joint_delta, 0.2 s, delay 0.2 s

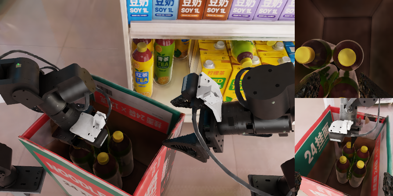R joints 97 69 81 -39 16 8, -3 -54 497, 16 88 -44, 98 -18 0, 91. L joints -74 73 68 -63 13 39, 41 138 319, -12 -42 -90, -90 42 -8, 44. Camera -267 -15 925, 60 2 -80, 4 -100 0

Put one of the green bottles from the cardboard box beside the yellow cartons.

R507498498482500497501 L480512474523460469499
